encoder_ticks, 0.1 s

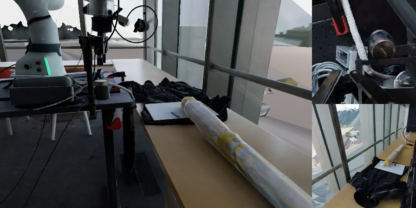R joints -24 -17 -18 -169 -13 149 159, 233 -199 247, -7 1 -100, -15 -99 0, 67. Camera 243 -1041 357, 23 92 -32, 97 -24 1
1774,1855,1844,121,1896,3746,3858,67

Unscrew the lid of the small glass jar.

1818,2028,1891,261,1875,3651,3863,68
